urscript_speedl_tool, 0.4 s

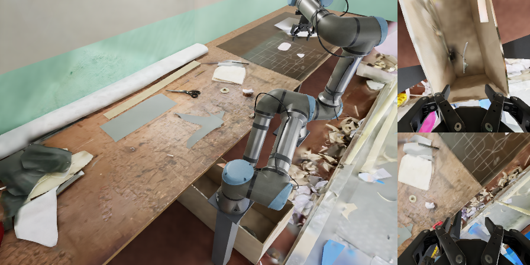R 647 605 1478, 0 100 0, 100 0 7, 87. L 394 1256 750, -3 100 -2, 83 4 56, 87. Camera 962, 0 69 72, 100 0 0

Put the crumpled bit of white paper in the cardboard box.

speedl(in_tool([0.000, 0.000, 0.000, 0.00, 0.00, 0.00]), a=5) # right
rq_move(0) # right
speedl(in_tool([0.031, -0.010, -0.240, -0.06, 0.02, 0.00]), a=5) # left
rq_move(0) # left
